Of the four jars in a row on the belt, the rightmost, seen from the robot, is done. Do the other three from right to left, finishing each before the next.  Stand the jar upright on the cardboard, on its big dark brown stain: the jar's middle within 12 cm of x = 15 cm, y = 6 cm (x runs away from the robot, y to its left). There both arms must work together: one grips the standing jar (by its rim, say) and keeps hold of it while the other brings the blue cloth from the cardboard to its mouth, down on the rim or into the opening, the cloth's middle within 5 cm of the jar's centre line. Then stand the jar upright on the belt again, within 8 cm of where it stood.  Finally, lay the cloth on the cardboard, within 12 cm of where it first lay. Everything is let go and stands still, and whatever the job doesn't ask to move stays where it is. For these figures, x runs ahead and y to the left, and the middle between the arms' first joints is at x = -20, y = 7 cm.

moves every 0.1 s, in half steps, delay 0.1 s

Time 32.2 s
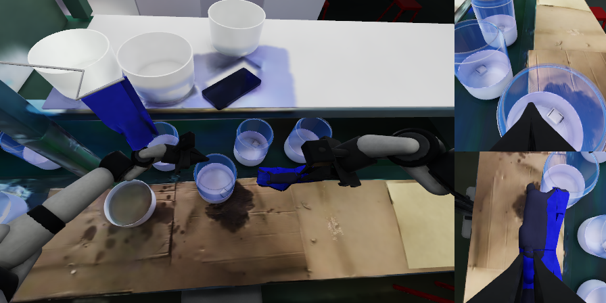C561 R549602291450586494487499599009e605553208 L492639319590544508508501400000e411588238

L504498502
L504498500
hold
hold
hold
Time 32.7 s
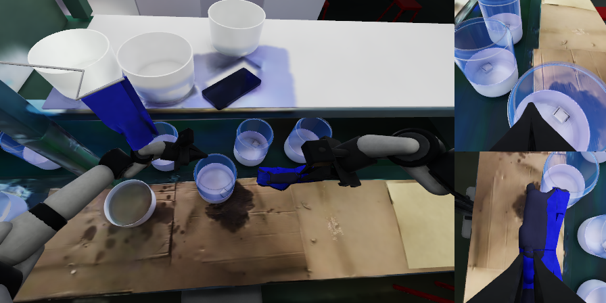C561 R549602291450586494487499599009e605553208 L491639322589544510511501401000e412589239

hold
hold
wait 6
L505500488500498500514
L511498477500494500507
L518498453498490500511
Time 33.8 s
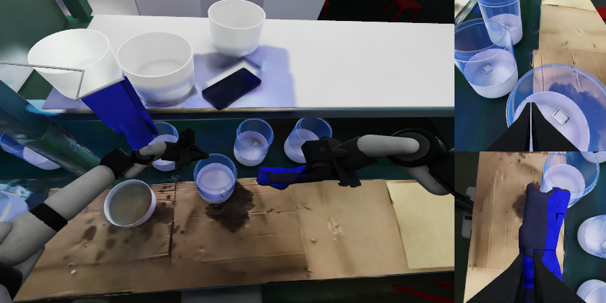C561 R549602291450586494487499599009e605553208 L492639321589544511511502401004e411588238

L519498443498486500505
L526492427500484500516
L528490419500480502513
L526494421498480502517
L523494433500482500511
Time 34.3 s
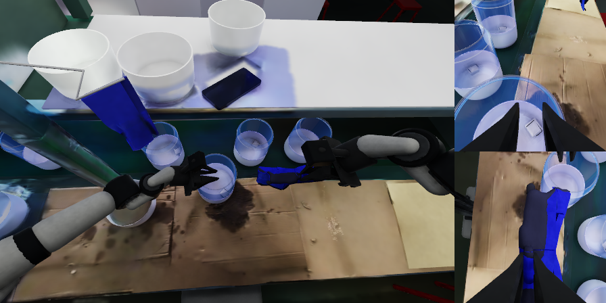C561 R549602291450586494487499599009e605553208 L500638304587544521524500403024e408582229

L516504465500488506507
L513514489497496512500
L506508506500500508500
L506500504
L498500504
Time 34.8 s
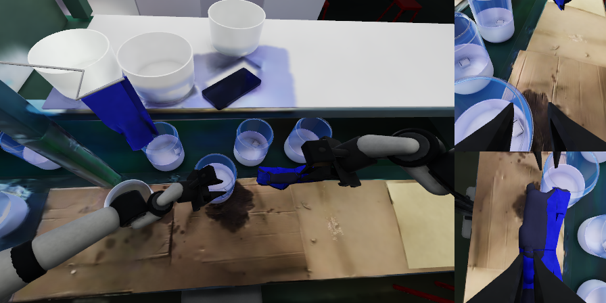C561 R549602291450586494487499599009e605553208 L505639296584547525530499404033e407580226

L496500506
L496500504
L496500504
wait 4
L504506504500498504500
L508516506500498508500
L512524505499500512500
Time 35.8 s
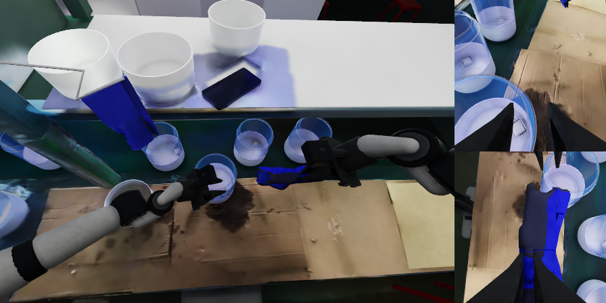C561 R549602291450586494487499599009e605553208 L505640297583549526530500405033e408580227

L514528505499502512500
L516526505499500512500
L514526503499500512500
L512516499500502506500
L504508498
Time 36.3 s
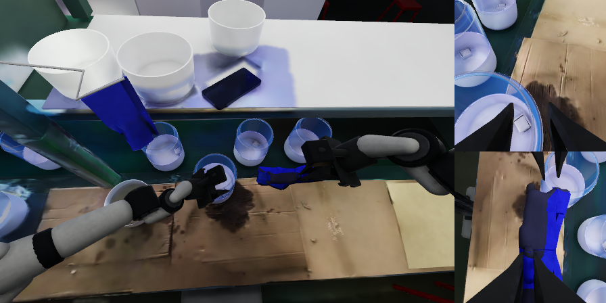C561 R549602291450586494487499599009e605553208 L507645299578557527530504405033e410583232

L500504496498500500467
L500504496498500500467
L502504496498500500481
L500504496498498500495
L502504494
